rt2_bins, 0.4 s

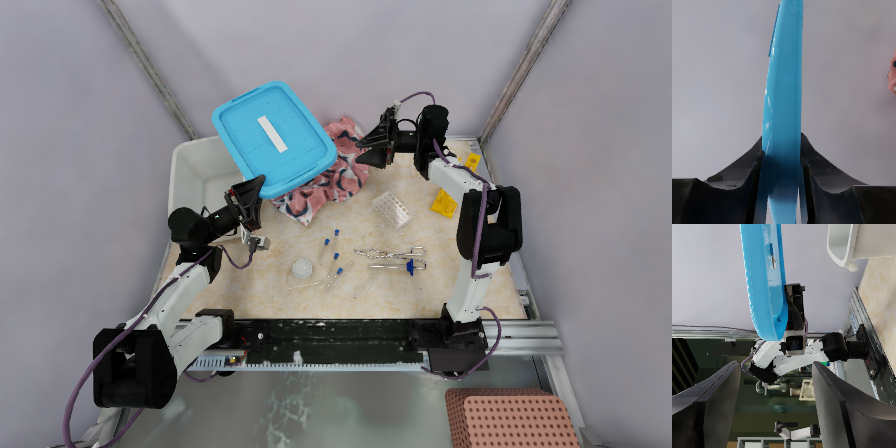R 410 -69 312, 6 100 0, 1 0 -100, 52. L 310 173 313, 51 -85 13, 16 -5 -99, 18. Camera -108 -23 859, 48 3 -87, 0 -100 -3

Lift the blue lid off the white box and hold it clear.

0 99 160 133 128 112 99 108 128 128 128 128 128 128 255
